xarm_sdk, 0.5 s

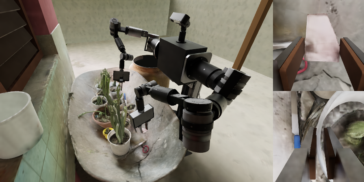R 418 -192 111, 21 38 -90, 96 -24 12, 6. L 393 299 108, -13 3 -99, -97 -21 12, 34. Camera 630 815 791, -28 -78 -56, -94 34 0
right.set_servo_cartesian([417.9, -192.4, 111.4, 172.1, -24.8, 79.5])
right.set_gripper_position(74)
left.set_servo_cartesian([392.8, 299.2, 108.3, 173.2, 3.1, -77.9])
left.set_gripper_position(391)

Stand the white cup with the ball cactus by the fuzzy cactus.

right.set_servo_cartesian([419.0, -192.2, 135.6, 171.8, -24.9, 79.8])
right.set_gripper_position(0)
left.set_servo_cartesian([392.7, 299.2, 108.4, 173.2, 3.1, -78.0])
left.set_gripper_position(352)
